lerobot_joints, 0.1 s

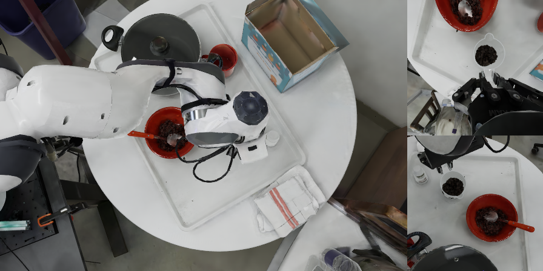R joints 2 54 -13 -83 13 137 34, 716 -110 116, 3 -2 -100, 76 65 1, 26. Camera 553 -243 1102, 7 19 -98, 93 -37 0
{"j1.pos": 2.1, "j2.pos": 54.2, "j3.pos": -13.3, "j4.pos": -82.8, "j5.pos": 13.4, "j6.pos": 137.0, "j7.pos": 34.1, "grip.pos": 30}

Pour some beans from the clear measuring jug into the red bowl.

{"j1.pos": 14.4, "j2.pos": 42.4, "j3.pos": -21.1, "j4.pos": -106.5, "j5.pos": 7.5, "j6.pos": 156.3, "j7.pos": 40.0, "grip.pos": 0}
